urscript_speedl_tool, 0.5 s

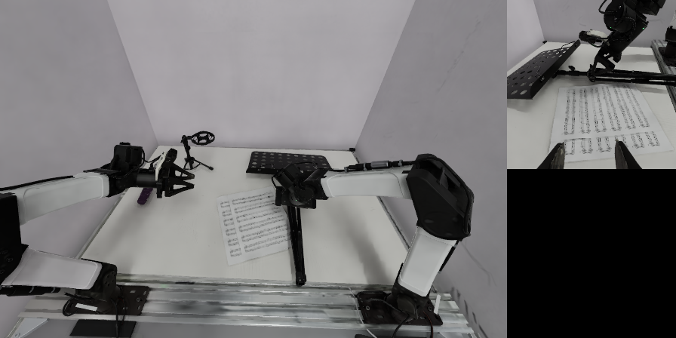R 155 584 504, 3 80 59, -100 -2 7, 93. L -196 451 460, 95 26 18, 19 1 -98, 42. Camera 665, 1 65 76, 100 -1 0

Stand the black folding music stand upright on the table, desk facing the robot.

speedl(in_tool([0.002, 0.000, 0.044, -0.01, 0.00, 0.00]), a=5) # right
rq_move(0) # right
speedl(in_tool([0.000, 0.000, 0.000, 0.00, 0.00, 0.00]), a=5) # left
rq_move(142) # left
